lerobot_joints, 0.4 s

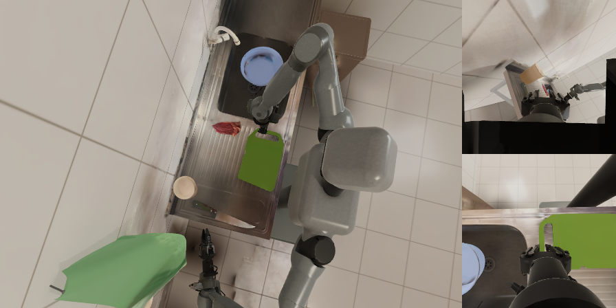R joints 79 49 -149 126 -17 28 -30, 242 -280 163, -18 0 -98, 0 100 0, 23. L joints 134 15 -54 -83 -114 7 70, 407 283 271, 35 -93 -14, -45 -29 84, 35. Camera 315 160 1578, 5 -19 -98, -97 -25 0
{"right_j1.pos": 78.9, "right_j2.pos": 49.4, "right_j3.pos": -149.0, "right_j4.pos": 126.2, "right_j5.pos": -16.9, "right_j6.pos": 28.3, "right_j7.pos": -29.8, "right_grip.pos": 25, "left_j1.pos": 133.6, "left_j2.pos": 14.7, "left_j3.pos": -53.7, "left_j4.pos": -83.4, "left_j5.pos": -114.2, "left_j6.pos": 7.1, "left_j7.pos": 69.8, "left_grip.pos": 39}

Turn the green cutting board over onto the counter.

{"right_j1.pos": 76.8, "right_j2.pos": 49.1, "right_j3.pos": -148.4, "right_j4.pos": 125.5, "right_j5.pos": -17.7, "right_j6.pos": 27.1, "right_j7.pos": -29.5, "right_grip.pos": 0, "left_j1.pos": 133.6, "left_j2.pos": 14.7, "left_j3.pos": -53.7, "left_j4.pos": -83.4, "left_j5.pos": -114.2, "left_j6.pos": 7.1, "left_j7.pos": 69.8, "left_grip.pos": 40}
